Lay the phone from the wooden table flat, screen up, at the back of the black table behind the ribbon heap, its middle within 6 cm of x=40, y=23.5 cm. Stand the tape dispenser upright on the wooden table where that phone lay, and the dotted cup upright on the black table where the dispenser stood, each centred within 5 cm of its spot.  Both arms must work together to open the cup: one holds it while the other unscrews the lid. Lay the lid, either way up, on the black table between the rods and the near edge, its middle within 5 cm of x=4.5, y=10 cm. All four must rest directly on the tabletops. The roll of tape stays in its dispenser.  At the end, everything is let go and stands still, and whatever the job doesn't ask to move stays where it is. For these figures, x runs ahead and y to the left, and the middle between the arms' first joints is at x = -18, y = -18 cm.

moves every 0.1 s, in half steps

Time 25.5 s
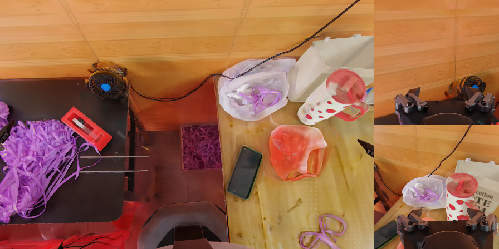C571 R616638290466557575590497543090e618608152 L386636300526524593595507471090e410653165

R480510505494506500500 L508506500496492498492
R461520510488512499500 L516512499490486497492
R421530520480516501500e535396510 L538520498484476495494e503468442
R398544524472522500500e562326538 L546528499478468495500e462404398
R379564519462524498500e583334591 L566544494472468494500
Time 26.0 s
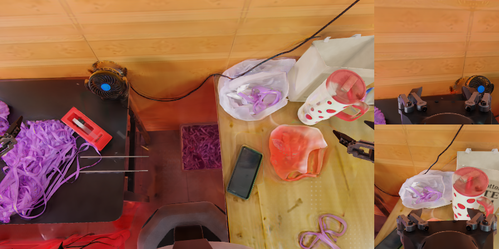C571 R603643296478567571596503527090e626592158 L391639301507533594600500493082e408645156

R367570519460528498500e596402650 L569548492468464492500
R357576518456530498500e604464708 L575554490467460490500e406392497
R345580515452534499500e601508772 L579556488463456490500e403436553
R340592489448538499500e575528809 L583560487461452490500e394462608
R336604459440540497500e539538835 L587560485459448490500e370454669
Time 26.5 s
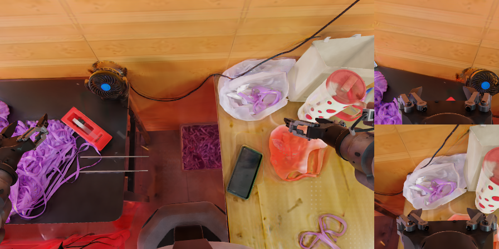C571 R577654303492582557600509501090e642584196 L403646302483551584597493524082e391628160

R351612407438538497500e505534799 L589564479455446489500e351418732
R375608371442534495500e474526745 L586572469449442489500e372422777
R411582371460522496500e463512662 L575580456447446489500e383326794
R462538432484510499500 L539564450454454499500e414298744
R468536434484510499500 L503568440450440501500e447214767
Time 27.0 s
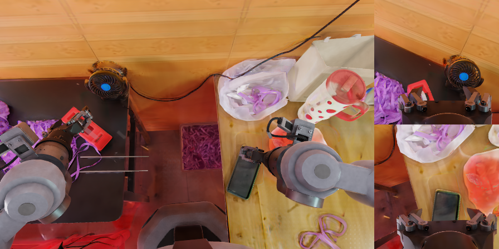C571 R554673281504596527596504474090e639589242 L428652308480566572590484540082e373618200

R478524457490510499500 L468564430451440509500e472202739
R469534438486508499500e473494561 L454576423445424513500e519168773
R462546420480516499500e457496582 L444588421439410517500e564162792
R462542424482512499500 L424584424439406525500e585180773
R475530447488508499500 L398568434444406535500e598200744
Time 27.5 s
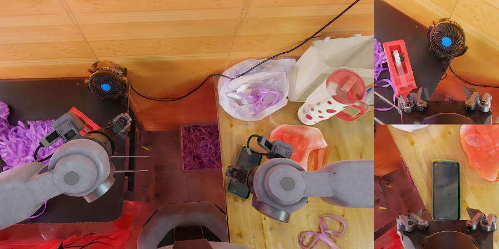C571 R545681265506599513593499462090e631590258 L451665304485584553583481553082e374602233

R488516469492504500500 L360536452457416546500e588232679
R495506488e493490510 L345504473475432547500e570280612
Re498488504 L368480495492454538500e545350553
L433480508501484518500e517440511
L488496501
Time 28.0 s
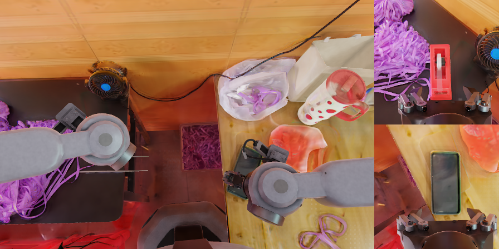C571 R544683262506599510592498461090e629590261 L434668300455584530563506578082e384572253

L498498502
L500498502
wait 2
R502512496 L487510511
R503526490 L475524519
R503546480 L454544527500496502500
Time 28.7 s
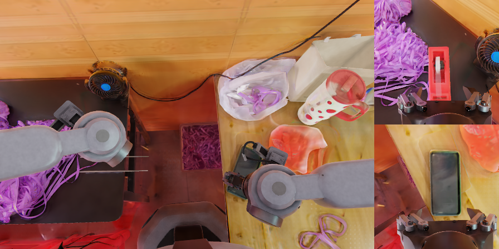C571 R544686262506599512592499461090e629591262 L431671303455584531563505578082e383573252

R503560476 L444556533
R505558482e487502519 L446566529
R505550490e485494521 L455572523
R506538502 L465564516
R504532502 L471552512
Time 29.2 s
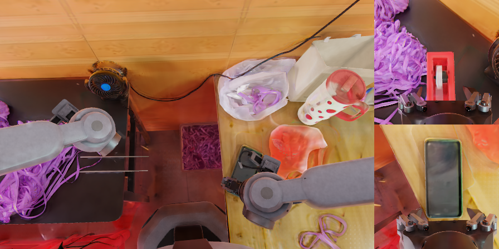C571 R545698260506599511592498461090e626594265 L421686311454584530562506578082e381580251

R502522500 L481534509e494528496
R502516498 L488524503e494524494
R500508498500498502460e496492506 L494512500500498498460
R500504498500498500460e496490506 L496504500500498500460
R502500500500500500460 L498500500500500500460
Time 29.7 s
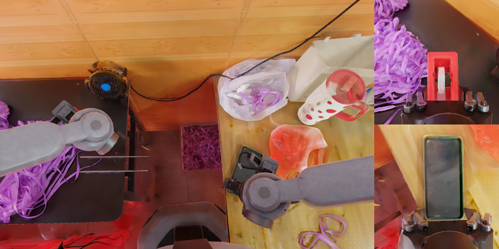C571 R545701260506599511592498462078e625594266 L418690311454584530561506579061e381583250

R500500500500500500460 L502502500500500500460
R500500500500500500460 L502502500500500500460
R500500500500500500460 L500500500500500500460
L500500500
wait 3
R500490506502492500490 L502478498
R499480512502486500490 L502456494
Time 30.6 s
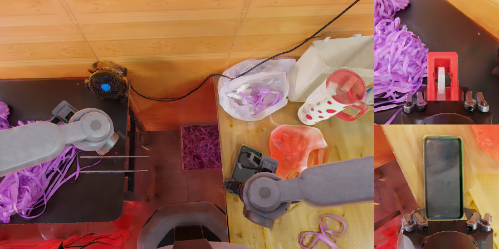C571 R545700260506599511594498465078e625593265 L418688310454584529561507579061e380583250

R497464520504476502490 L524436493502516498490
R496454528506468502490 L544428494502532498490
R500446536508462502490 L565446486502544500490
R502444538508458502490 L575466486502550500490
R513444545510458503490 L587484485500552500490
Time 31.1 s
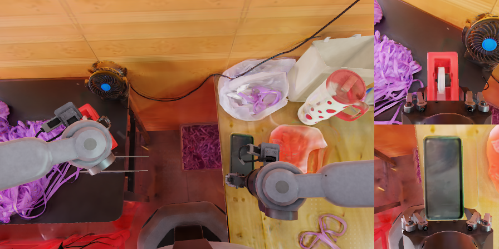C571 R547689268500599517600501499078e631584257 L432677307466584542584507554061e378577245

R521446551510458505490 L589488489502552500490
R529448554508460502490 L593494491502552498490
R531448556508460502490 L593496491500550500490
R533448560510460503490 L591496493502552500490
R533448560510460505490 L592494495502552500490
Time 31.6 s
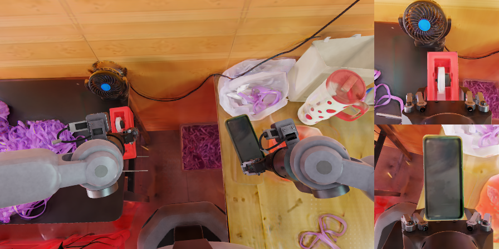C571 R554676281489597521592502538078e640578236 L454677304490584553599506509061e381576249

R533448560510460505490 L589496491500550500490
R541446560508456502490 L592496495502552500490e513508521
R559440563508450498490e431280482 L590496495502550500490e513514521
R580434569510452495490e438326462 L595498491502550498490
R576436564510456495490e454388459 L597498487502550498490
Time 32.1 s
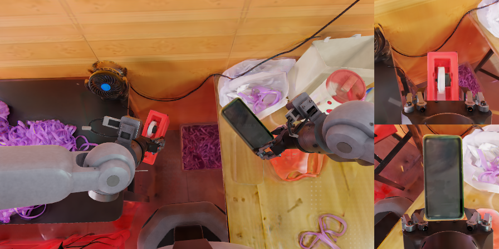C571 R560665294477595520571502571078e632548232 L478678301516584551592505462061e385577256

R561444558508460496490e466428472 L597500481502550500490
R538462544506476500490 L602502470502550500490
R522476531504484500490 L604506462502550500490e540524544
R509488517502492500490e463454508 L611508450502552500490e547532549
R504494508e455444513 L617508447500550498490
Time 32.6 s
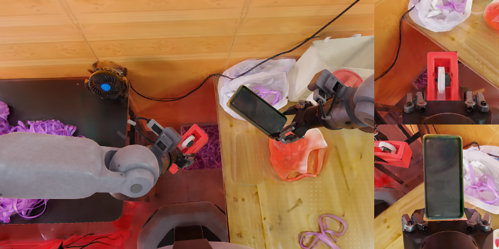C571 R567658303474594520556498583078e625536230 L504680290538584538565505424061e397580268

R506500496 L619506443500550498490
L617508445502550500490
Re463462512 L617508445502550500490
Re451454515 L617508445502550498490
R504502498 L611508452502546498490
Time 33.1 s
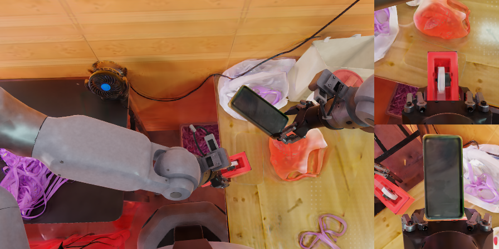C571 R568658302475595520556498583078e618528232 L533684275551584517524505403061e419582282

L605510456502544498490
Re465470512 L583522477502528498490e591504527
Re457464514 L564534498502510500490e575518520
R504502498 L542538508
L530534506
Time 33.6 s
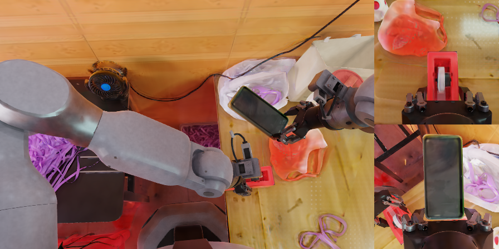C571 R568658302474595519556498583078e614525234 L550691270553584508506505400061e438586288

L518524507
Re473480509 L514518505
Re478484507 L508506504
L504500504
L504498504
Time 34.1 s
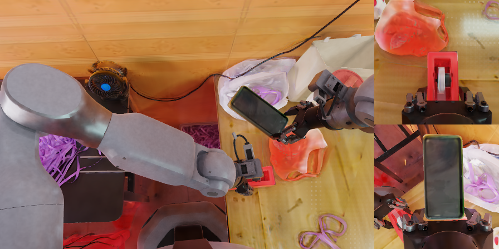C571 R567658302474595520556498583078e612523234 L552695270553584508506505400061e441589288

L504498504
L504498504
L504498504
L504498504
L504498504
L504498504
L504498504
L504498504
L504498504
L504498504
L504498504500500498519
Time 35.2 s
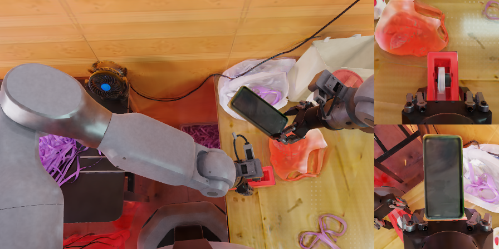C571 R567658302474595520556498583078e611523235 L552695270554584508506505400062e441589288

L504498504500500498519
L502498502502500500517
L498500500502500500505
hold
hold
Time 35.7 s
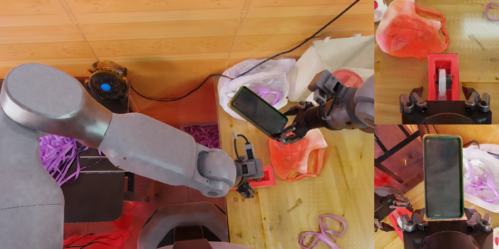C571 R567658302474595520556498583078e611523235 L553694271554584509506506400079e440588288

hold
L484484499500500500510
L472468498500500500510
L450442501500500502507
L434424502
R494504502500492498490 L420418528502500502500
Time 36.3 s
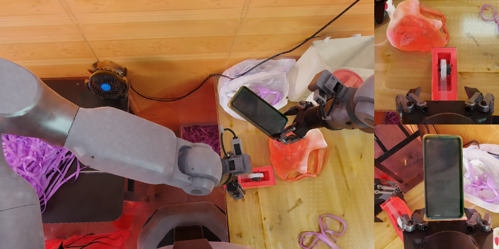C571 R567658302474595519555498583078e610523236 L541682272553584508507505400089e428577285

R490508501498484494490 L413424545500500506500
R482514505497470488490e463492548 L410428563502500508500e433392448
R476518507497462484490e452492561 L412430569504500506500e443392441
R470524506497456484490 L408434575504498508500
R468524506497454482490 L406436573502498508500
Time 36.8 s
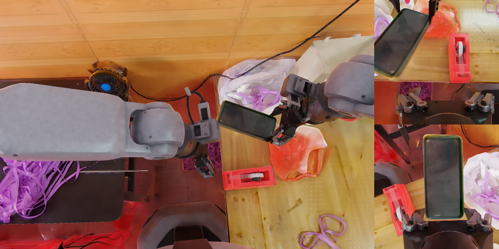C571 R561662303482598509527496596078e601522248 L518665285548588506505504400089e411555272

R467524508495454482490 L414438573502498508500
R465524508495452482490 L420442572502496508500e481428445
R448524507497460484490 L466466562502498504500e521438477
R428524502497466486490e439516559 L505490556
R430516500498480494490e462518542 L515502527
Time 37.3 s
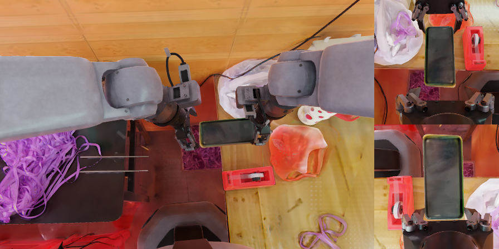C571 R548668304494600500491499600078e584523263 L508656299544590507505505400089e410543264

R438508500500494500490 L505500510e534468500
R470500504 Le528468496
R490498503 L494502504
R502498504
R502498504
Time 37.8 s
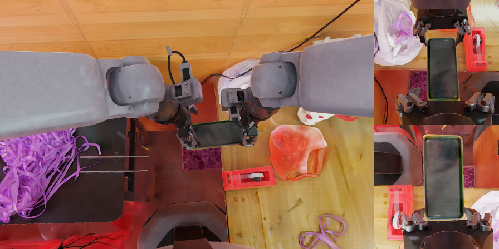C571 R542669303494600500490499599078e581524266 L509656300544590507506505400089e413540264

R500498504
R500500504
R500500504
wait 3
L504514500
L506532500
L512548499e535508526
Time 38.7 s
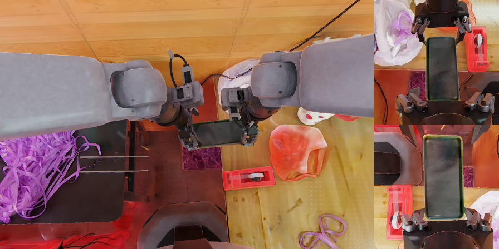C571 R542669304494600500490499599078e581524266 L510660300544589507506505400089e415541266

L516552501e540510528
L512544501
L510536501
L510524501
L506518500
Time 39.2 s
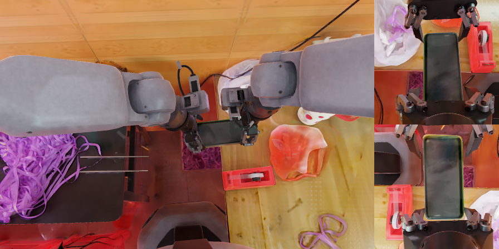C571 R542669304494600500490499599078e581524266 L513669300544590507505505400089e421544271

L504508500500498500460
L502504500500498502460
L500502500500500502460
L500502500500502500460
L500500500500500500460
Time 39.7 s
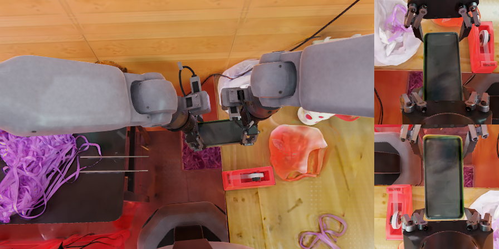C571 R542669304494600501490499599078e581524266 L513670300543590507506505400078e422544272

L500500500500500500460
hold
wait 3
R500498500500500500514
R500498500500500500512
R500500500500500500510
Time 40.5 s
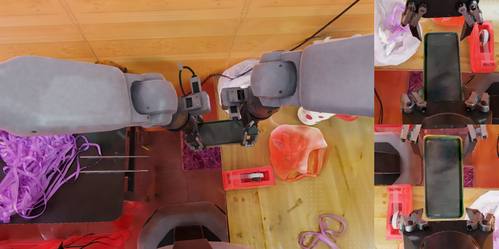C571 R542669304494600500490499599087e581524266 L513670300543590507506505400078e422544272

hold
hold
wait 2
R500486500 L478498501
R500472500 L456498502
R504450502 L418498503500500504490
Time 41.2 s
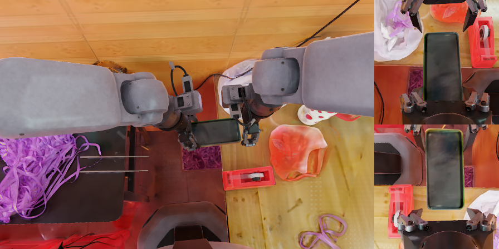C571 R542665304494600500490499599089e582522263 L507669300543590507506505400078e417544269

R506436502502502502500 L394496502
R518424509506512508500 L376496505500498504490
R531418510507520516500 L370496505500498504490
R539422510509526521500 L368496505500498504490e414508431
R541430510509528523500 L367494507500498504490e412518427
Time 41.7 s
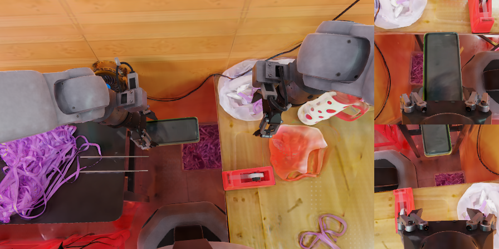C571 R548646306483598507505494600089e596517244 L475669301540592506505505400078e399543254

R551438511509528525500 L369496509500496504490
R557440513509528525500 L371494515
R571450512509528525491 L367496517500494502490e438524430
R583458515509528523491 L365498520500492504490e440534432
R593472515507526520493 L368500525502492502490
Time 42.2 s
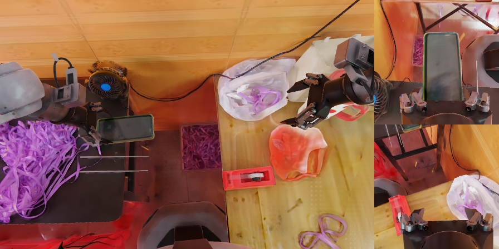C571 R566634308465592520531491595081e615523221 L442668304537593507507504400078e383548237

R597482516507524518500e562554429 L370498527502492500490
R599492514505522516500e556554439 L366500527502492500490
R597494516505520516500 L364500528502490500490e466542460
R601496516507520514500 L364502528500490502490e468548466
R603498514505520514500 L368502531502490500490
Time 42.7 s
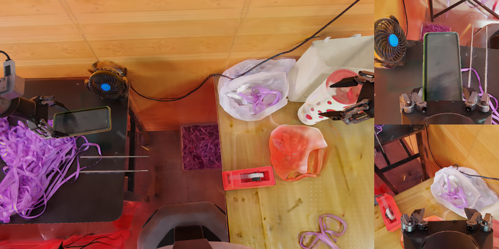C571 R591633311457584532548492587080e625533208 L409668309537593509513505401078e376557228

R603498514505520514500 L370502535502490500490
R603496516505520514500 L366506536500490502490
R601498514505518514500 L382520561500492502490
R603498514505518514500 L401530587500494502490e521548587
R592498511505518512500 L430540600e532562604
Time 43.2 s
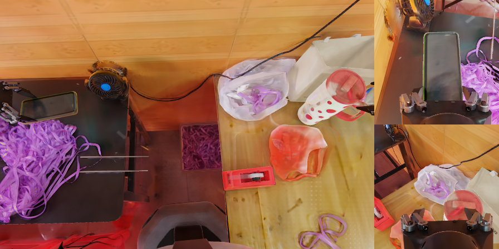C571 R615632313452577542562496578080e630539204 L382673323536592511518504402078e378564239

R582498511503516510500 L456544608
R560500507502512508500 L477536587
R546500507502508506500 L479528561
R522498503 L484514529
R510500503 L493506512
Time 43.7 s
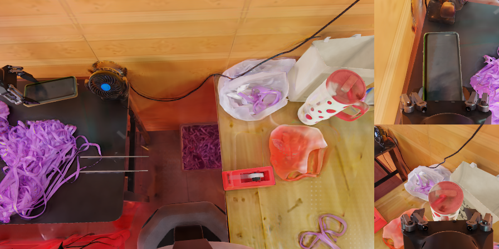C571 R627633314451573547568498574080e632543204 L377679339536593511519505402078e386576257

R502498500
hold
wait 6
R489508511500502500493 L500512502
R481516523500504500493 L500524504
R466530536500506500495 L498540504
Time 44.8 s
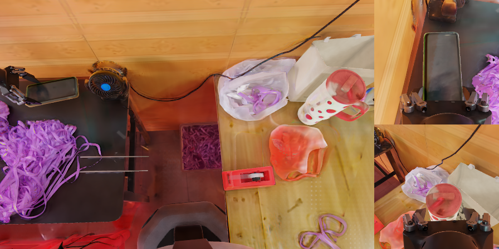C571 R625634318452573549570497572074e633545206 L377683340536593511519505402078e387579259

R457538546500508500500 L498548506
R458540536 L498544502
R467538524 L498536500
R479532517 L496526502
R481526511 L498522502
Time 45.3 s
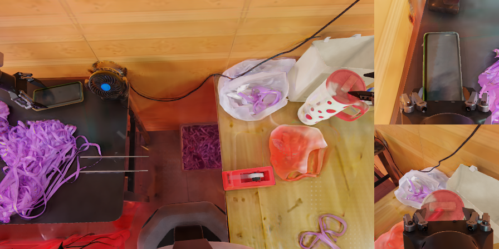C571 R618642326453573550572498570074e636550210 L377692340536593511519505402078e389585261

R488520507 L498516502
R490516505 L498512500
R494510504498500500460 L498506500502498500514
R498504500500500500460 L500502502502498500512
R500502498500500500460 L498500498500500500510
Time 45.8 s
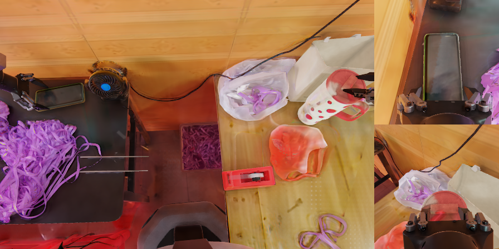C571 R616645327453573550571498570056e637552212 L377694341536592513519506402087e390586262

R502504498500500498460
R502504500500500498460 L496500498
R502502500498500498460
hold
hold
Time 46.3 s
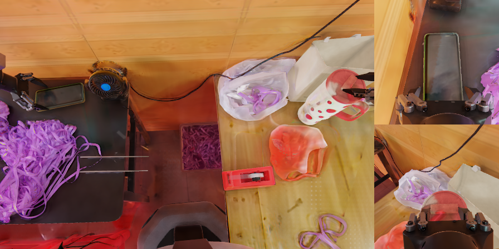C571 R616645327453573550571498570056e637552212 L377693341536592512519506402089e389586262

hold
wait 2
R502480498 L494480498
R502456498 L488460495
R498412502 L480424497
R493374512506500502490 L476402493
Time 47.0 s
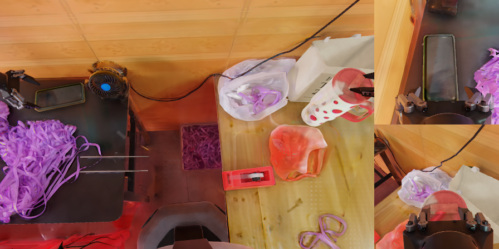C571 R617636325454575548572500570056e635547210 L374684339536593511519505402089e386581257

R459376508508502502490 L514400473507492490500
R424396500506504500490 L551412449511488481500
R379436485504504502490 L588436427511488475500e424462353
R359462480504506502490 L606450428511488475500e431498346
R351478474502506502490 L620452429514490471500
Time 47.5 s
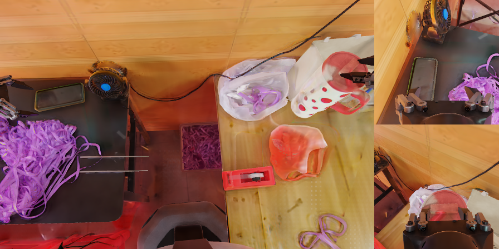C571 R595620323459574553578498563056e628537202 L387667324547585525533509406089e372572227

R349478473502504502490 L618450431516488473500
R353480478502506502490 L618456433514488473500
R351484480502508502490e461450512 L624458439514488473500
R353490482502510500490e448434529 L627468451513488475500
R357500482502512498490 L634474464515490477500
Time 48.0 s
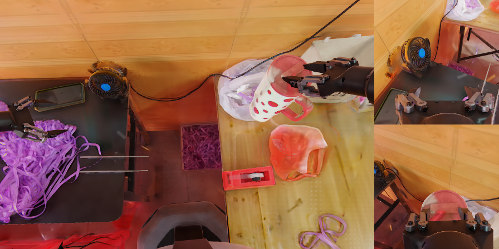C571 R561618319466573559585498552056e620527205 L414660308560569541548510413089e366586196

R355504482502512500490 L640486476513490479500
R353502484500512500490 L639494484511490479500
R356510492500512500490 L637510492507492482500e497476516
R356514500502510500490 L636520498507494482500e493456550
R363526510502510500490 L638526498505496484500
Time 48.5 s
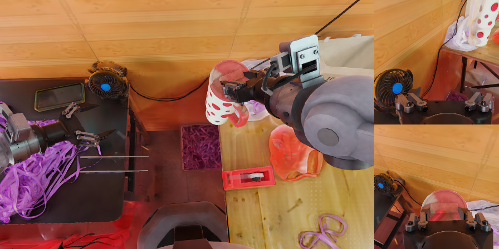C571 R527622318475574563592498539056e600514227 L447661309565553555559510420089e367587196

R365532520502508500490e448524669 L632526499503494484500
R376534533502508500490e491578694 L626522499505494486500
R374534533500508506490 L618524497505496486500
R398524524500504506490 L593520493503498490500
R425514520500502504490e464546578 L566516494500498494500
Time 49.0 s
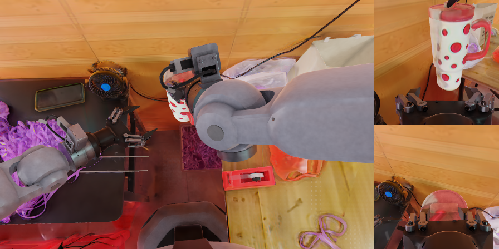C571 R501632324481574564595497532056e588524263 L473666310566543561565507424089e368582219

R463500514e488530539 L534506496
R480492507 L514502495
R492488504
R492488504
R492488504
R492488504
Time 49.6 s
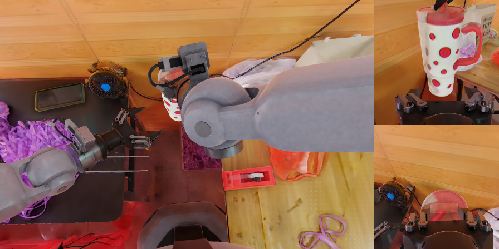C571 R498632325481574564595497531056e586528268 L476667310567542561565507424089e369582223

R496492504
R496494504
R498496502
hold
hold
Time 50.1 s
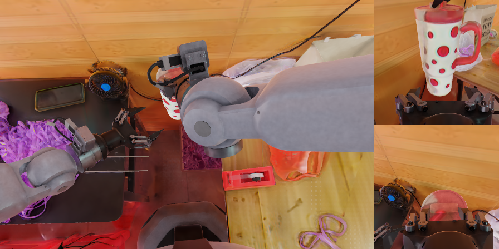C571 R497631325480573565595498531056e586527268 L476666310567542561565507424089e369582225

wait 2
L511508515
L522516527
L536530544
L545540555
L549542555
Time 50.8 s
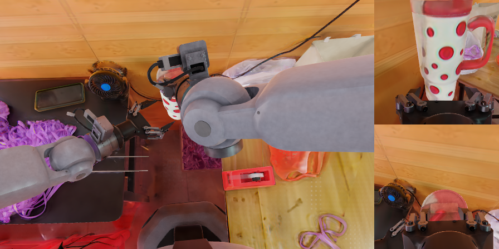C571 R497631325480573565595498531056e586527268 L485672319567542561565506424089e375584241

L549540551e540536572
L540532540e531534550
L528526532
L517518523
L511512517
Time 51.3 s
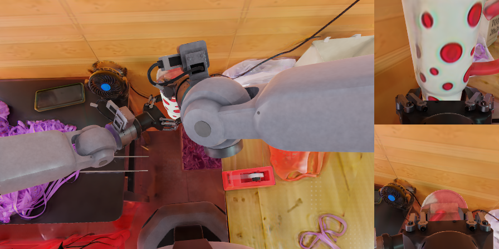C571 R497631325480573565595498531056e587527268 L494679327567542561565506424089e382590253

L504506508500500500460
L498502504500500500460
L498500502500500500460
L498500502500500500460
L498500502500500500460
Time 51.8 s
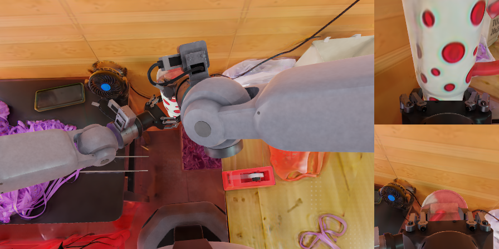C571 R498631325480573565595498531056e588528268 L495679327567542561565506424079e383590254

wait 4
R500500500500492500490
R498500500500482500490
R500500498500470500490e572544500
R500500498500460500490e586556497
R500504498498454502490 L500504498
